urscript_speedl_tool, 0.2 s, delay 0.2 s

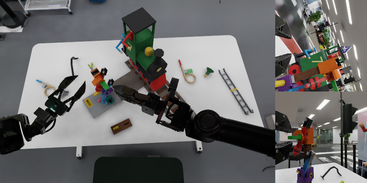R -88 606 262, -91 -1 41, -1 100 0, 21. L -250 672 337, 56 -1 83, 77 37 -52, 35. Camera 856, -1 92 39, 100 1 0

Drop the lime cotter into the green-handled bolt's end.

speedl(in_tool([0.000, 0.000, 0.000, 0.00, 0.00, 0.00]), a=5) # right
rq_move(194) # right
speedl(in_tool([-0.071, -0.035, 0.078, 0.24, -0.54, -0.38]), a=5) # left
rq_move(159) # left
